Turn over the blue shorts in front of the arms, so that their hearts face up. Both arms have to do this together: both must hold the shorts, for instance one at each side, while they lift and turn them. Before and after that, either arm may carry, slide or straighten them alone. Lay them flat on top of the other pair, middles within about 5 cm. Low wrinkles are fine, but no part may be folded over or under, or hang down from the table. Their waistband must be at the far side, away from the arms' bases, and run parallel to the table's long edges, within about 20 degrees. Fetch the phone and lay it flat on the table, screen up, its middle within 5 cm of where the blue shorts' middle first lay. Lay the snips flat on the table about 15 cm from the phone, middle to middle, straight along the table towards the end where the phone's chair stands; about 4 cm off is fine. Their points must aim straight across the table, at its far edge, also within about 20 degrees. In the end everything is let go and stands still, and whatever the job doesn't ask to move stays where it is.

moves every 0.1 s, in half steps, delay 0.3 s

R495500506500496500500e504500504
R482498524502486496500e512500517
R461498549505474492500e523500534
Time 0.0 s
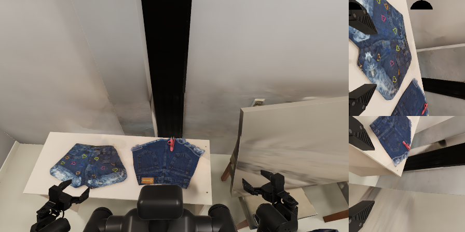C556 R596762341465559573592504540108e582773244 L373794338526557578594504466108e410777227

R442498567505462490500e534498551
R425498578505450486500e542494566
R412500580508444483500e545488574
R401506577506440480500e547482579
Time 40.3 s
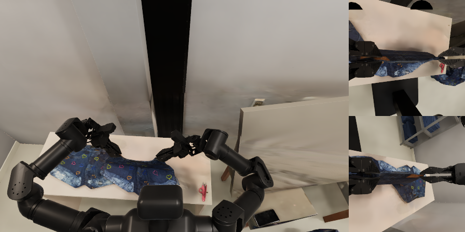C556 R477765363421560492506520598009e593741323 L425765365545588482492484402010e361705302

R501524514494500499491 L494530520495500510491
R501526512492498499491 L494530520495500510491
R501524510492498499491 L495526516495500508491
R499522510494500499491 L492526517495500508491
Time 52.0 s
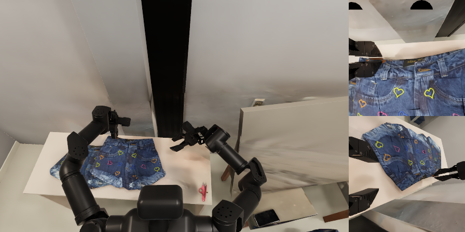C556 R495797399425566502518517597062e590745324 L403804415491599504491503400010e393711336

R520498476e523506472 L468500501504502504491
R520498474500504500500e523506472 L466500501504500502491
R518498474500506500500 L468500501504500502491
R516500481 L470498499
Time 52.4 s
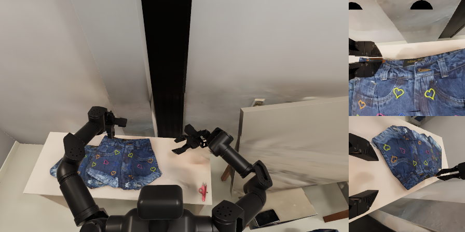C556 R499796394426567506521514597069e595744319 L397804416489599507489506401010e390710334

R514500481502502498507 L474498502504502502491
R516500477502504498507 L468498501506502503491
R518500474500504500505 L464500499
R520500474500504500500 L468500499504502502492
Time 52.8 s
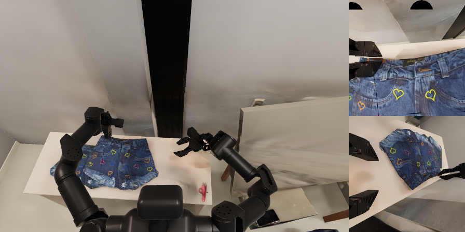C556 R502795390426567509524513596070e599744314 L392803416488599509489508401010e388710333

R520500474502504498500 L466500501
R518498474 L466500501504502502492
R518498474502504498500 L466500503
R516500481 L472500499504500502492
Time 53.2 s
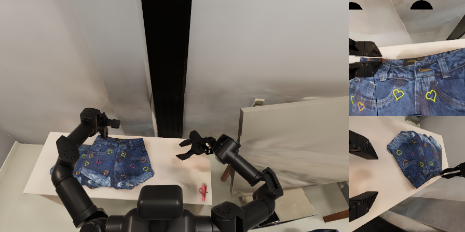C556 R506794386427567512527512596075e604742309 L386803416487598512487510401010e385710331

R514502477500502500507 L472500499
R516500477500504500507 L470500499504502502492
R520500476500504498506 L464500501
R518498474502504498500 L464502499504500502492
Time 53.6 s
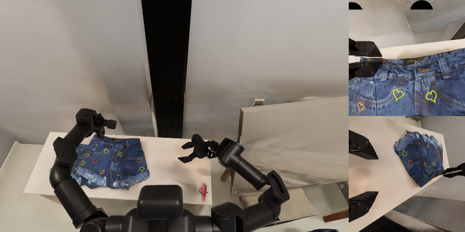C556 R509793381427567515529510595076e608739304 L381803417487598515486513402010e383710330

R518498474502504498500 L466502499
R519500472500504498500 L466502497504502502491
R518500474500504498500 L466500501
R516502479 L472500499
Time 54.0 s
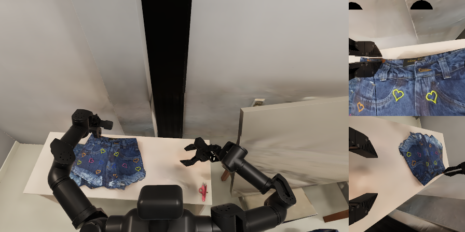C556 R512792377428567518532508594082e612735299 L375803417486597517485515402010e381711329

R516502479500504498507 L472504499504500502492
R516500477502506500507 L472506499
R518500474502504498506 L468506497504502502492
R521502472 L466506499
